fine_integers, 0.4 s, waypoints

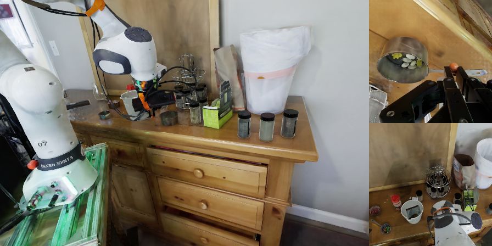R 307 143 75, 2 50 -86, -100 4 0, 11. Camera 238 -591 373, 24 86 -44, 94 -32 -11
30706,14281,7482,-18845,19573,5073,1140

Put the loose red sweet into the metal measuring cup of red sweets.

29467,23954,17440,-20570,19401,4350,0
